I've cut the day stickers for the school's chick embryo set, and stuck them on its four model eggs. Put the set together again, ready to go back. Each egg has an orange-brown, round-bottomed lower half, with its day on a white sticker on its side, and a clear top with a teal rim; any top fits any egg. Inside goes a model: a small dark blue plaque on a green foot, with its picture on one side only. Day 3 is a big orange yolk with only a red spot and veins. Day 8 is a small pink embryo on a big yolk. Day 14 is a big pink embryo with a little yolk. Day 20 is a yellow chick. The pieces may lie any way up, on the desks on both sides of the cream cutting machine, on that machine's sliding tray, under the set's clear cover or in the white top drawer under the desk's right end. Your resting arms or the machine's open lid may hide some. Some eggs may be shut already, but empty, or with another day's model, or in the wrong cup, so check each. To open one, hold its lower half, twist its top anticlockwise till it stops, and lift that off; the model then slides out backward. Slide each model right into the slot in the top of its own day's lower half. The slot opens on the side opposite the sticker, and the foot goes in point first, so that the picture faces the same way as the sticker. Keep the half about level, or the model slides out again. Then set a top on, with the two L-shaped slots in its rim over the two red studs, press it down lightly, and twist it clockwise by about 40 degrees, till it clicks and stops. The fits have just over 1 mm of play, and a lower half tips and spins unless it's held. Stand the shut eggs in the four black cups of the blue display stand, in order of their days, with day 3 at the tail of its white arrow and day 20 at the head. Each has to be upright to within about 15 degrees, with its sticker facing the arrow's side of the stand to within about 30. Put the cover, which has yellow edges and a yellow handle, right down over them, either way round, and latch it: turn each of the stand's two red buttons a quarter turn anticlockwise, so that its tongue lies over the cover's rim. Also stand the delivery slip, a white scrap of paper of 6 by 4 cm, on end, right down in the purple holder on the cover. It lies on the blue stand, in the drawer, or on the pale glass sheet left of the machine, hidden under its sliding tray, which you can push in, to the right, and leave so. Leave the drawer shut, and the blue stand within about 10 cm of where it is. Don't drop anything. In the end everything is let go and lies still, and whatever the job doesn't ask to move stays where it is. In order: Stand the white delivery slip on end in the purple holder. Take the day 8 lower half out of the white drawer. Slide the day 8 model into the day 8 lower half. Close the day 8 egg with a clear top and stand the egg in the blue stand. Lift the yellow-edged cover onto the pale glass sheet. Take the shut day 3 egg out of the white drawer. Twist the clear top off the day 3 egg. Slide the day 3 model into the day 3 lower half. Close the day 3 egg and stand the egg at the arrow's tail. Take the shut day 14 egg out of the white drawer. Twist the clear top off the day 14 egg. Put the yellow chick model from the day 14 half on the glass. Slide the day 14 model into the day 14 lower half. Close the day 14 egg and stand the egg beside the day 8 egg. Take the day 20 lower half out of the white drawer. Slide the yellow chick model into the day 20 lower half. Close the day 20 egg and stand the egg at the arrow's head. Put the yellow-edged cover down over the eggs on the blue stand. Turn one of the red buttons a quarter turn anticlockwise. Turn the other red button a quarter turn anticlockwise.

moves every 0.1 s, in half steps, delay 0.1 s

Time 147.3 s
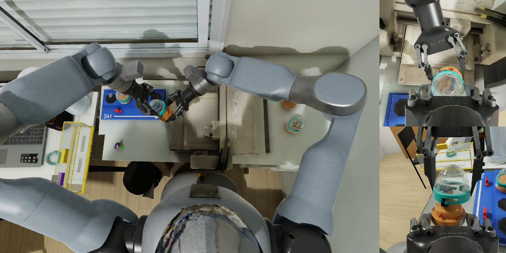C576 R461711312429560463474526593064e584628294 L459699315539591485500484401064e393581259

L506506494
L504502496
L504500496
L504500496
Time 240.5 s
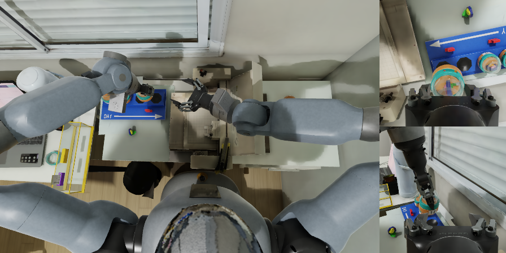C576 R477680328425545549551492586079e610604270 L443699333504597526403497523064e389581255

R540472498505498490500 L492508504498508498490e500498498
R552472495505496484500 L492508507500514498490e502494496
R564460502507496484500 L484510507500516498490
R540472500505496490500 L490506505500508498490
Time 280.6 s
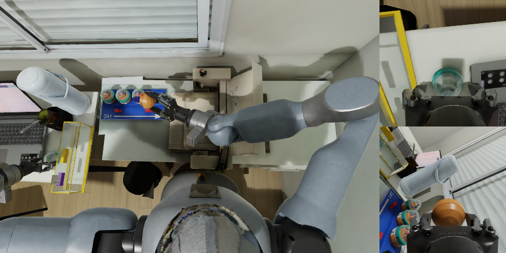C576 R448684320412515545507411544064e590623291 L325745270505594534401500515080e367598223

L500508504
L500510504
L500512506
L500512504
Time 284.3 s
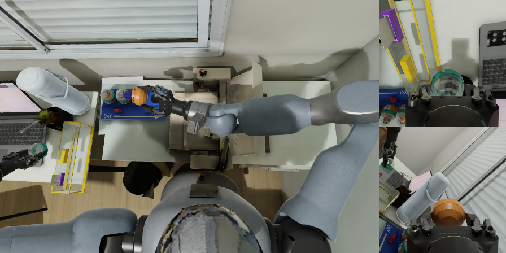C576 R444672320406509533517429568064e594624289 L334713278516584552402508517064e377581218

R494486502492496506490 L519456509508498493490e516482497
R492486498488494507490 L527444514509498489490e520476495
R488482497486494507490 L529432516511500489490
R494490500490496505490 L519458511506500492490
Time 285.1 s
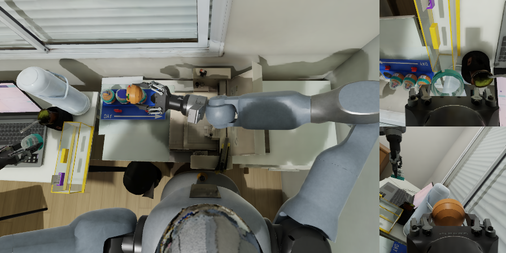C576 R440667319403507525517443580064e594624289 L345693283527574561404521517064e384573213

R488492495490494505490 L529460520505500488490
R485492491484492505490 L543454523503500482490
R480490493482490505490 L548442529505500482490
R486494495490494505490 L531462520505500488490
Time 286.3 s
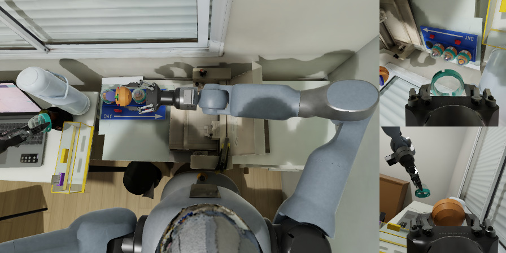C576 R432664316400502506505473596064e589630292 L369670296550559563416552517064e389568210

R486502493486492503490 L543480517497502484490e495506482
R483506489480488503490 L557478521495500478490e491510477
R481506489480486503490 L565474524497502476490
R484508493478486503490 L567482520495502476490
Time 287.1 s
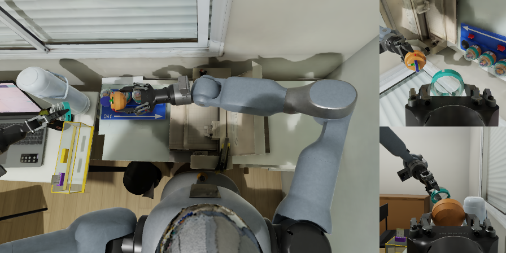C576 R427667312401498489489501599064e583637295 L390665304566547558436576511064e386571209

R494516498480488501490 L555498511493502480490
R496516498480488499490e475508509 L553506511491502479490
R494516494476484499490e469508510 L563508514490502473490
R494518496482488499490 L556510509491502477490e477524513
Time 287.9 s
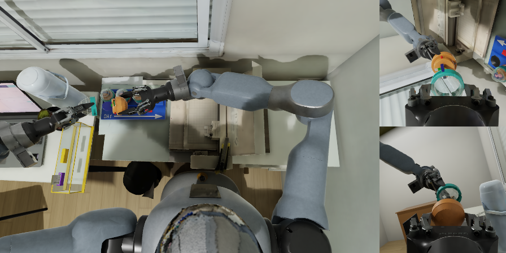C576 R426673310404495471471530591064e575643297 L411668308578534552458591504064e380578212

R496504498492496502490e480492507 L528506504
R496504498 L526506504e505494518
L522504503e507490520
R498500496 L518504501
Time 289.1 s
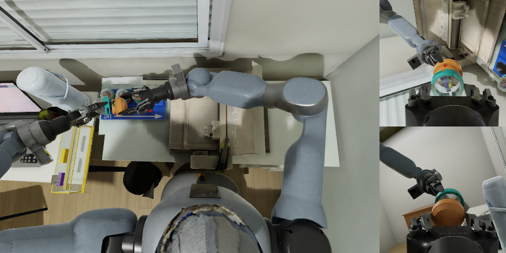C576 R426674310405493468468534589064e571642298 L420671310579532552461592502064e380577217

L502496502
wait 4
L502502498500502500490
L502506496500504500490
L500510494498504500490
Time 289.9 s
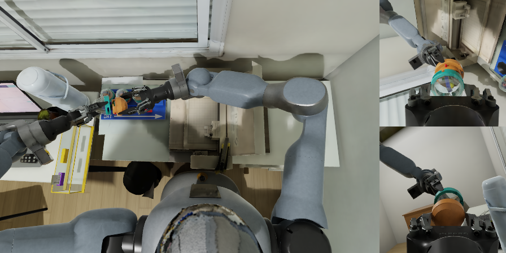C576 R426674310405493468468534588064e571642298 L420671310580532551461592503064e380577217

L498510496498504498490
L504508498
L508508502
L510506503e505496512
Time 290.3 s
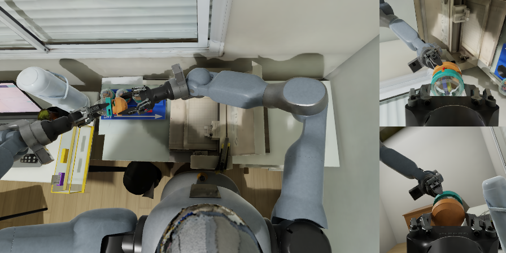C576 R426674310405493468468534588064e571642298 L421672309581532549462592503064e379579218

L512506501e505496512
L510506501
L510506501
L510506503
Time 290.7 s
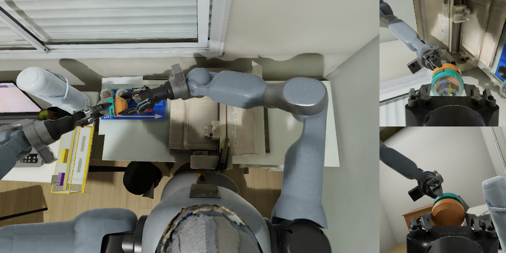C576 R426674310405493468468534589064e571642298 L423673310581532549462592503064e379578220

L512506503
L512506503
L508504500
L504502498
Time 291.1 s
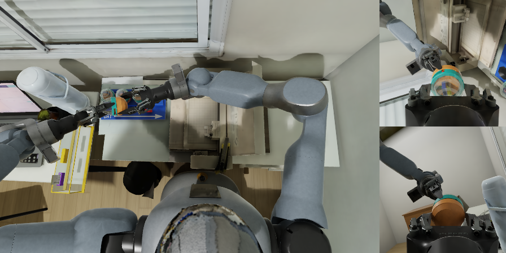C576 R426675310405493468468534589064e571642298 L424674310581532549462592503064e379579220

L504500498
L504500498
L504500498
L504500498
L504500498
L504500498
L504500498512506503490
L502500498526510504490
R498498496 L502498498534514504490
R498498496 L500498500534514504490
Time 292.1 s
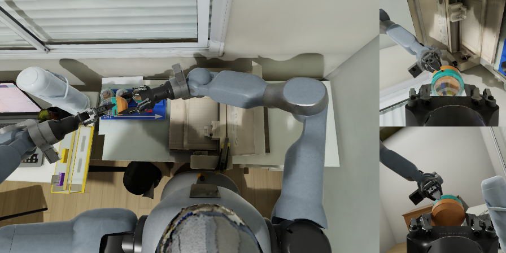C576 R426675310405493469468534589064e571642298 L425674310582528549460590516064e376582219

R498496498 L500498500532512504490
R498496498 L500498500532512504490
R498496498 L500498500534514506490e471550484
L500500502534514506490e471552482
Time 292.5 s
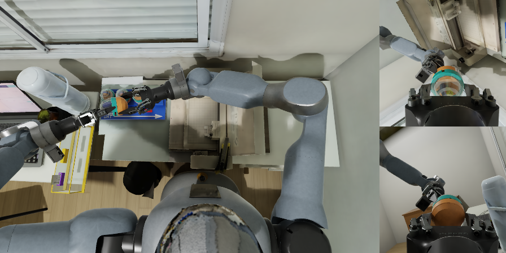C576 R426675310405494468468534589064e571642298 L425674310586520547459582541064e371590218

L500498502534512504490
L500498502534512504490
R498496498 L500498502534514506490
R498496498 L500498502534514506490
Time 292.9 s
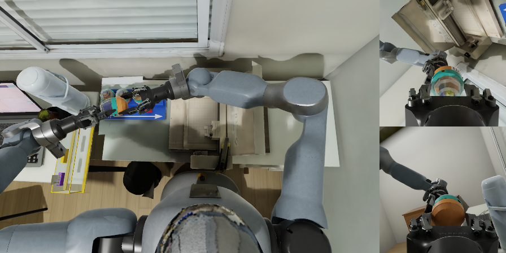C576 R426675310405494468468534589064e571642298 L425674310590513542461567563064e366599216

R498496498 L500498502520508503490
L498500502506502500490
hold
hold
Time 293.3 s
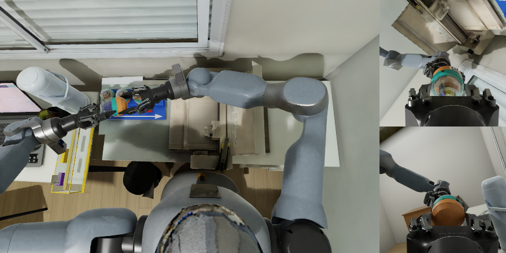C576 R426674310405493468468534589064e571642298 L425674310591509539463560571064e364604216

R498498498498500500514
R500498498498500500511
R500500498500500500509
R504508504
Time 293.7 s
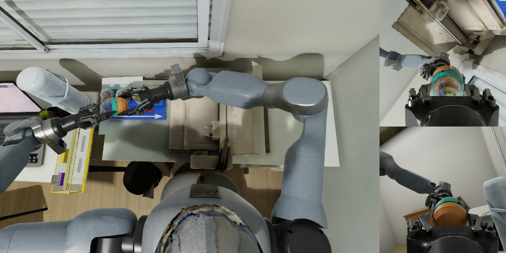C576 R425673309406492468467534588072e571642298 L425674309592510539463559572064e364604216

R504508506
R502506504
R502504504
R502504504
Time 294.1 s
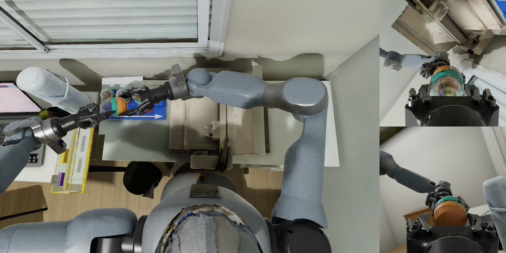C576 R425674310405493468468534588073e571641298 L425674310591510539463559572064e364604216

hold
R529502512500500498500
R557502519500498496500
R568492528501496482500 L504506504498498504490
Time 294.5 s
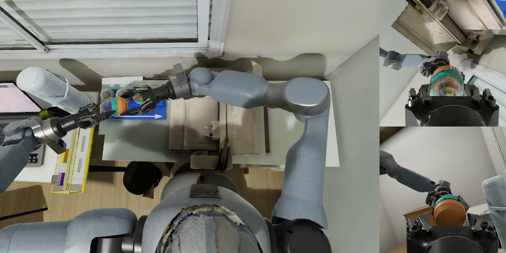C576 R429674311405494468468534588073e573640298 L425674310591510539463559572064e364604216

R565480526502494472500 L506512508494494506490
R543472519503496480500 L508508502494496504490
R539474516503498482500 L513524513487492509490e506486494
R547472513499496478500 L516542527479484517490e510474497
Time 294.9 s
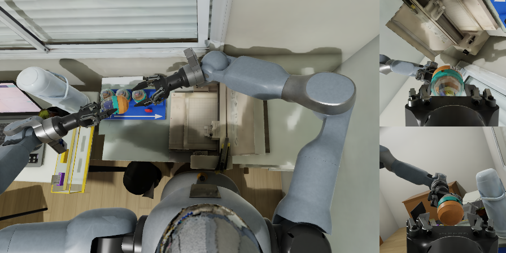C576 R441672316407509466471538588073e580629296 L425676312589514543458560568064e365602216

R555456525503498478500 L524542530477482521490
R551458525503498482500 L528540528475480520490
R549464521501500486500 L531540524475480519490
R547468523501502490500 L533536522475482519490
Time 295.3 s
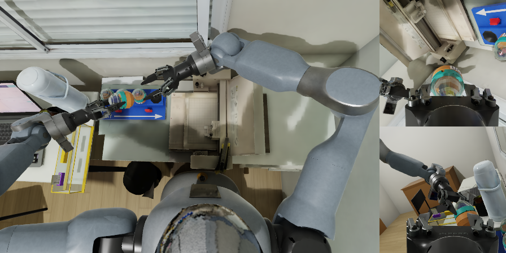C576 R451665320409522464475542588073e585618293 L428685320578535552439562550064e367596216

R549472521500502494500 L533536524475482520490
R547476521 L532532526477482521490
R549490519502504500500 L533532522477482519490
R547500515e537512482 L533532522477482519490
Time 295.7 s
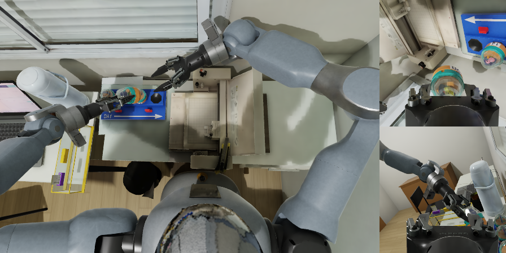C576 R461660324410526465478542588073e590614289 L432692327563554556424559528064e370591219

R546508507500504504500e541520482 L533532522477482521490
R542506503498506508500 L533530522477480521490
R542506499498506508500 L531532520477480523490
R540504496500504508500 L531534520477482523490
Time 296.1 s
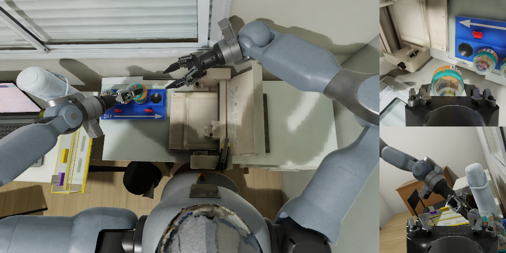C576 R470660327408523469481541589073e597616285 L437698333544571554413550505064e373589228

R536502494500504508500 L529532522479482523490
R534502494499504510500 L525534524481480523490
R530500494499504510500 L521534523483478523490
R530500494497504510500 L519536521482478525490
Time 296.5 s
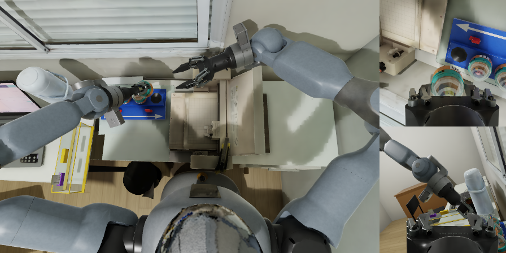C576 R478660326405517473481539590073e604619281 L442704338523585548408535484064e384582246

R526498496500504508500 L515538519482478525490
R524498495500504508500 L511538519482478525490
R520496495500504508500 L505540514484478525490
R520498495498504508500 L503540514486478525490
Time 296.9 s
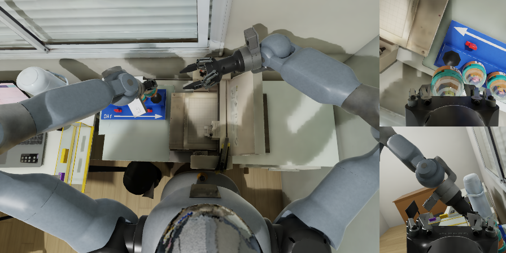C576 R483660326404512476482538591073e609621278 L444711341501592538408515464064e401578264

R518498495498502508500 L502546508489482521490
R518498495500502508500 L502546508493488516490e541532555
R514498497500502506500 L498542504495492510490e524532542
R508496496 L498528502498496506490
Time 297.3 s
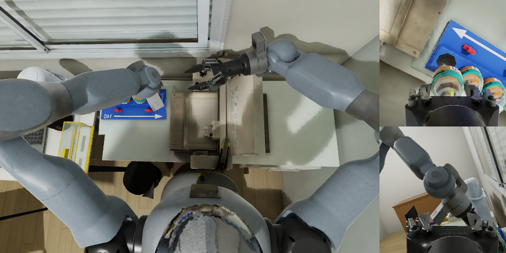C576 R487660326403508478483538591073e612623275 L445720342484594531412501453064e413581276

R502496498 L498520502
L498520502
L498522500
L498518502
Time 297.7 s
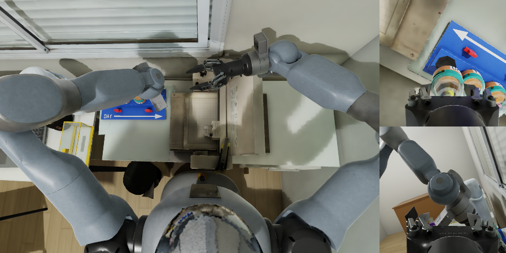C576 R488660326403507478482538591073e613623274 L445724342483594530413499451064e415584280

L496516502
L496514502
L496514500
L496516500
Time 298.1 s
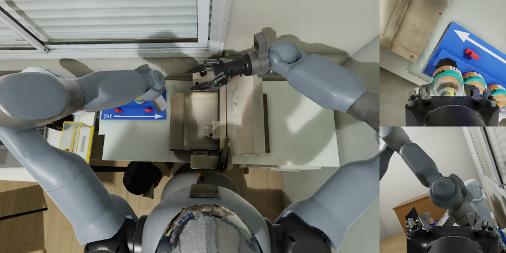C576 R488659326403507478482538591073e613623274 L445727342483594530413500451064e416585281

L494512500
L494506502
L494502502
L494502502
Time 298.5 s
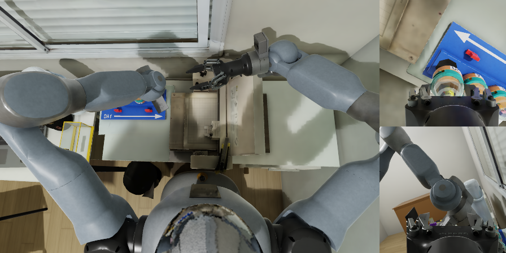C576 R488659326403506478482538591073e613623274 L445728342483594530413500451064e416586282

L494504500
L496504500
hold
hold
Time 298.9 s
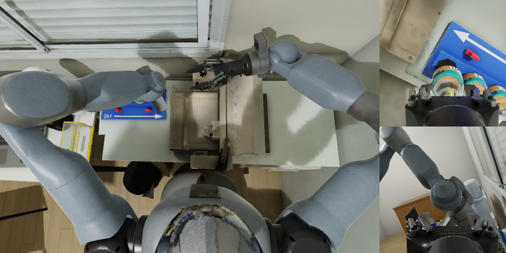C576 R488659326403506478482538591073e613623274 L445728342482594530413499452064e416587282

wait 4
L500504500
L500510500498498498490
L502510498
L502510498
L504510496498498498490
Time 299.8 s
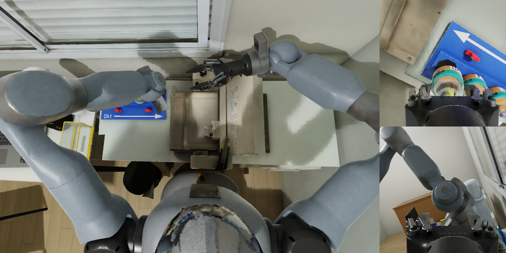C576 R488659326403506478482538591073e613623274 L445730342482594529413499451064e416588283

L504510498
L504510500
L504510500
L504510500
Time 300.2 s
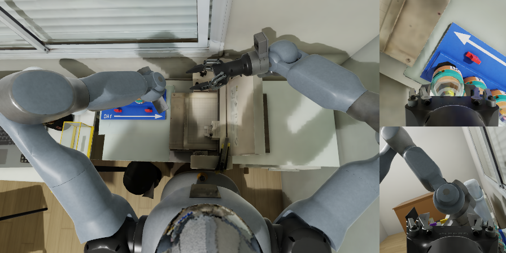C576 R488659326403506478482538591073e613623274 L445732342483594528413499450064e417589284

L504510500
L502512500
L502510500e492512504
L502510500e490514503
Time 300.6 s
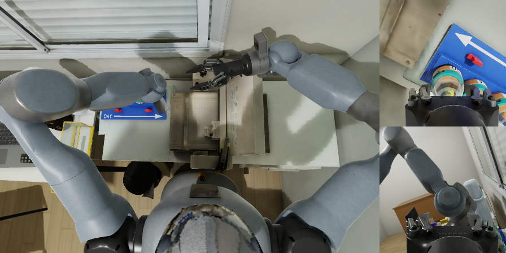C576 R488659326403506478482538591073e613623274 L445734342483594529413499451064e417591285

L504510500
L504510500
L502504500
hold
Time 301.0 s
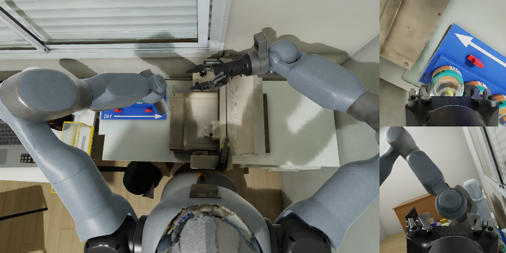C576 R488659326403506478482538591073e613623274 L445736342483594528413499450064e416593286

hold
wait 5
L502502498498500498514
L502502498498500500509
L500500500500500500507
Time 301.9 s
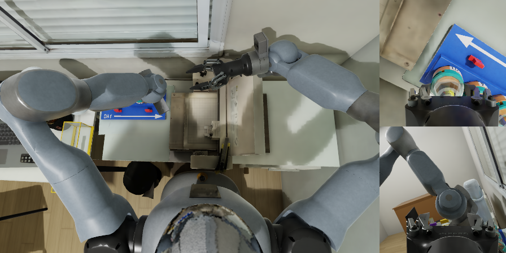C576 R488659326403506478482538591073e613623274 L445736342483594528413499450067e416593286

hold
hold
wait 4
L505470490
L509440481
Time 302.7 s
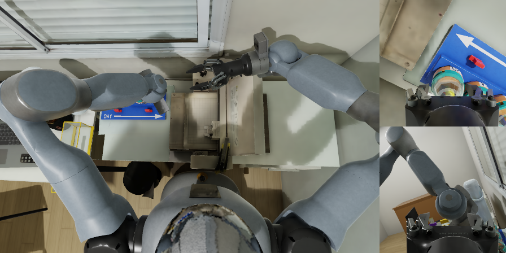C576 R488659326403506478482538591073e613623274 L445736342483594528413499450072e415591285

L504412464502508494500
L495402448505514490500
L472406432505514488500
L466416426505516488500e396464369
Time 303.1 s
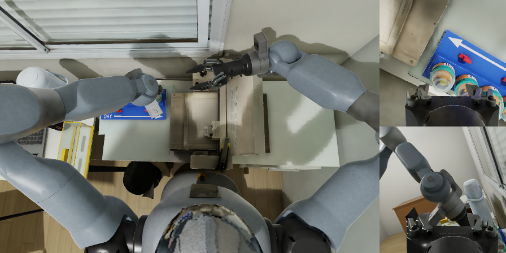C576 R488659326403506478482538591073e613623274 L444718335489594531411504455072e406581271

L458438433504512492500e403486380
L459456443502510494500
L457464449502508494500
L472476468502504496500
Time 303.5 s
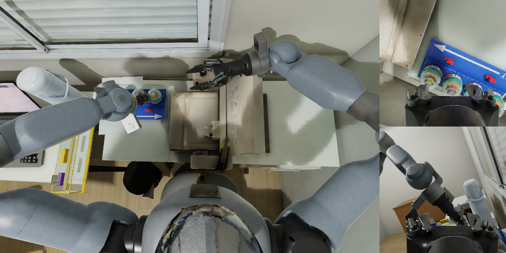C576 R488659326403506478482538591073e613623274 L436706323497594535407511464072e389577248

L466488472500506496500
L448492469500508498500
L436494464500506496500
L459494475502506496500e462528432
